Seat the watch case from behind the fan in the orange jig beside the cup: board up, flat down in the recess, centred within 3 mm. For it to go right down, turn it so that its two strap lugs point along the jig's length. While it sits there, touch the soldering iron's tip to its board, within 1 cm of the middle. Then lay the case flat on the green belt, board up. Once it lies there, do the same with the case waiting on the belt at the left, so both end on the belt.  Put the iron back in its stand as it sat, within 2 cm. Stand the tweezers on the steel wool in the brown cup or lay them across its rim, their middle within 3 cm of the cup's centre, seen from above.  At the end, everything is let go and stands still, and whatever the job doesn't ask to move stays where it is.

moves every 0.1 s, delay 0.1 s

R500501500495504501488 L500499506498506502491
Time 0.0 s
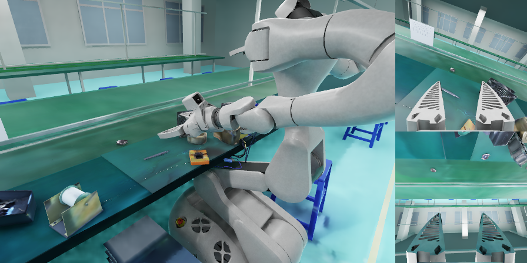C524 R551519547431535563432499426119e673535513 L473578439432536564556469577119e566507317

R501502500490507502488 L500498512496511503491
R500502499489507502494e505470506 L502500514495512503495
R499502499491506502488e508474500 L503498516498509502495
R499509497490505502488 L502498517501507501495e498515500
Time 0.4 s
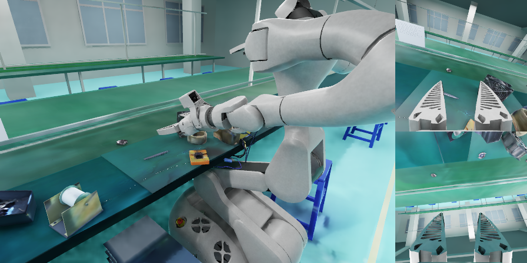C524 R552518548435539565427489433103e673528515 L473578443438537570566476571108e561506316

R500509497490505503494 L501497518501506501500e500518501
R501505498492505503500 L499497514501505501500
R501504498492504503488e509485493 L500496515501505501495
R501505497491504504488e512484488 L500498516501505500495
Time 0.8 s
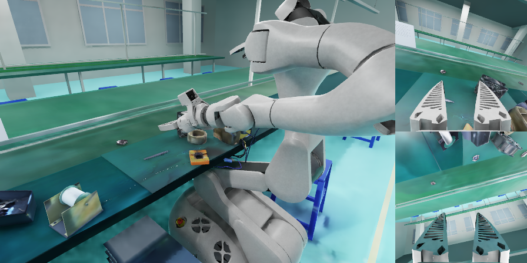C524 R552520547437544564423478440089e674524516 L473577449444536575572476565102e559511315

R502513497489504503494 L500498516501506500500
R502509498490504503500 L500498514501505501500
R501506498491503504488 L501498515501505501496
R502505499491504504488e513490485 L501498516501505501495
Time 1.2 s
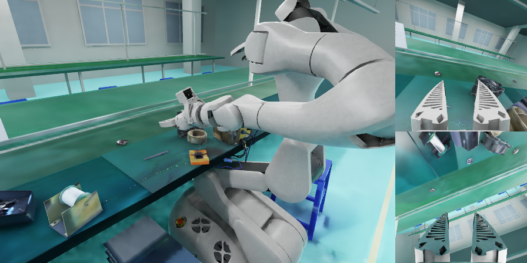C524 R552523546438549561422466447076e677520513 L473576454449534579576475560097e553516315

R502506499490504505494e515487481 L500497516502505501500
R503512498490503503500 L500497515502505500500
R504509498491503503489 L500498515501504500496
R504507498491504504489 L501498516501505501500
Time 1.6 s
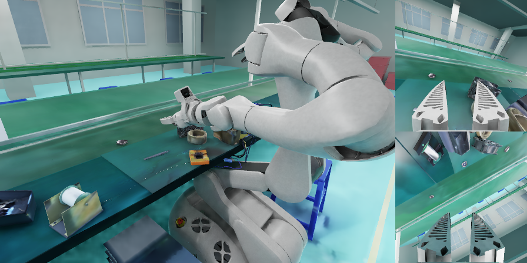C524 R553525545437553557422456455063e681517508 L473575460454532583580475555092e547521315

R503506499490504505494e512493481 L501497516502505501500
R502506499491503505500e514490478 L501497515502504501500
R505511499490503503488 L501498515502504501495e477506502
R505509499490503504488 L501499515501505501495e475505502
